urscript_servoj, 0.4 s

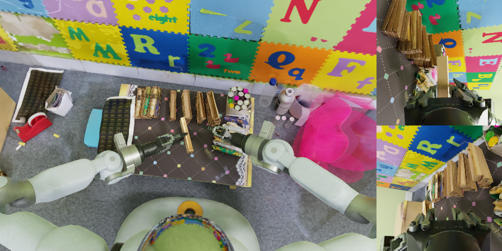R joints -18 31 -51 102 130 -14 2, 486 -42 148, 44 77 -46, 1 -52 -85, 36. L joints 18 -28 63 -103 -140 3 19, 452 38 146, 52 -82 -25, 9 -24 97, 27. Camera 27 1 1249, 39 2 -92, 7 -100 1
servoj([-0.3195, 0.5359, -0.8840, 1.7880, 2.2725, -0.2361, 0.0388]) # right
rq_move(165) # right
servoj([0.3222, -0.4951, 1.1009, -1.7997, -2.4515, 0.0609, 0.3320]) # left
rq_move(188) # left

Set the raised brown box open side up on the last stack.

servoj([-0.6346, 0.5063, -0.8780, 1.6831, 2.2692, -0.1684, -0.6227]) # right
rq_move(148) # right
servoj([0.4285, -0.6479, 1.0541, -1.5953, -2.4253, 0.1134, 0.6258]) # left
rq_move(196) # left
